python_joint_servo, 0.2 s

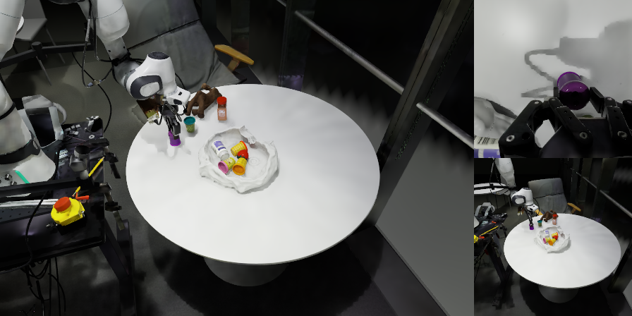R joints 26 38 -2 -131 1 170 8, 458 205 52, 0 0 -100, -27 96 0, 46. Camera 452 -835 901, 18 69 -70, 97 -26 0
arm.servo_j([0.452, 0.659, -0.033, -2.287, 0.013, 2.966, 0.138])
arm.gripper.move(0.046)

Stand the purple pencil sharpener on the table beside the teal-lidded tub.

arm.servo_j([0.452, 0.652, -0.033, -2.295, 0.012, 2.967, 0.137])
arm.gripper.move(0.006)
